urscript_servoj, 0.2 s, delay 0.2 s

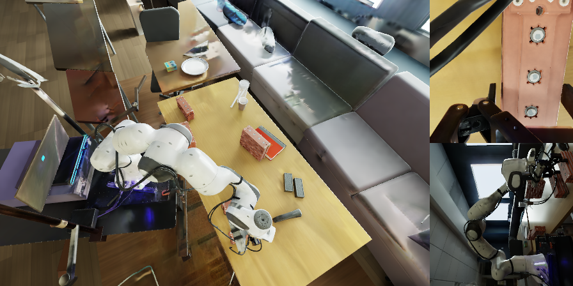R joints -29 48 -4 -95 5 142 -49, 572 -358 87, -1 1 -100, -21 98 1, 73. Camera 379 -481 1173, 6 53 -84, 100 -10 1
servoj([-0.5014, 0.8327, -0.0692, -1.6537, 0.0812, 2.4867, -0.8503])
rq_move(47)

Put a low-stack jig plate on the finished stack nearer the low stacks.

servoj([-0.4984, 0.8146, -0.0709, -1.6696, 0.0805, 2.4876, -0.8459])
rq_move(0)
